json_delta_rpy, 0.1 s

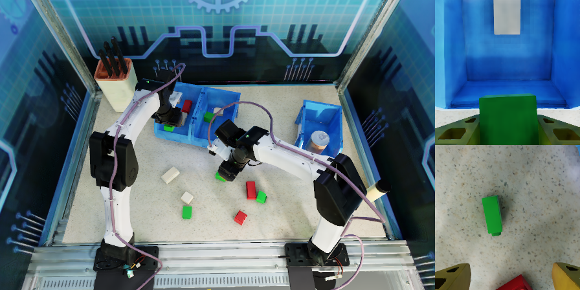R 276 -37 101, 16 18 -97, 83 -56 3, 58. L 454 180 126, 24 -5 -97, -25 -97 -1, 31. Camera -118 22 918, 51 -2 -86, -2 -100 1

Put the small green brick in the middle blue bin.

{"right": {"position": {"x": -0.7, "y": 0.2, "z": -2.8}, "rotation": {"roll": 0.1, "pitch": 0.1, "yaw": -0.2}, "grip": 0.59}, "left": {"position": {"x": 2.1, "y": -0.4, "z": 0.2}, "grip": 0.00}}
